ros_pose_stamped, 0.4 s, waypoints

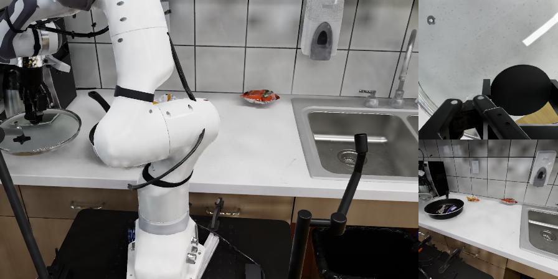R 413 481 315, -10 10 -99, -64 -77 -1, 59. Camera -715 -143 950, 85 5 -52, 7 -100 1
pose: {position: {x: 0.4128, y: 0.4806, z: 0.3155}, orientation: {x: -0.939, y: 0.338, z: 0.064, w: 0.029}}
gripper: {position: 0.0586}

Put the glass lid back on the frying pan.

pose: {position: {x: 0.4078, y: 0.4814, z: 0.3481}, orientation: {x: -0.936, y: 0.342, z: 0.076, w: 0.027}}
gripper: {position: 0.0187}
